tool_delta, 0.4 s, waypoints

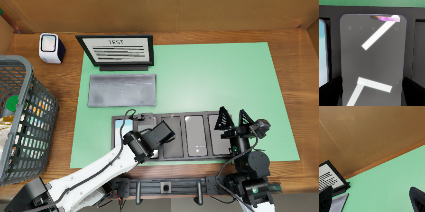R 257 598 188, -7 0 100, 88 48 6, 95. L -46 718 122, -2 93 36, 100 0 5, 75. Camera 791, 0 94 33, 100 0 0

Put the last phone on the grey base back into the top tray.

L497499504501499500489
